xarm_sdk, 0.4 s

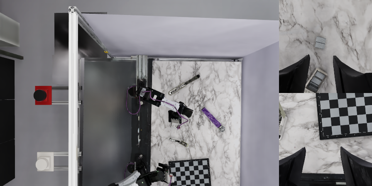R 195 -262 192, 79 1 -62, 2 -100 1, 67. L 245 98 51, -20 -67 -71, -98 15 13, 45. Camera 52 286 1995, -3 0 -100, 100 1 -3
right.set_servo_cartesian([195.3, -261.6, 191.8, 179.1, -51.7, 1.9])
right.set_gripper_position(676)
left.set_servo_cartesian([244.6, 98.4, 51.4, 169.8, -43.5, -91.6])
left.set_gripper_position(454)

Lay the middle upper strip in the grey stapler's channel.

right.set_servo_cartesian([195.5, -261.8, 192.1, 179.0, -51.8, 1.9])
right.set_gripper_position(682)
left.set_servo_cartesian([242.0, 92.2, 49.9, 179.5, -54.4, -113.6])
